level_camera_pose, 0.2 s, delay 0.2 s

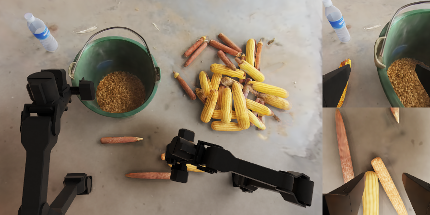R 128 823 24, -36 93 5, 21 2 98, 49. L -243 668 259, -3 64 77, 100 0 4, 86. Camera 954, 9 96 25, 100 -10 0
R532706256464593505521502598049 L439667315497564577600500504086

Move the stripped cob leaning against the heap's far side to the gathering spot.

R533704257464593505521503598051 L439667315497564577600500503086
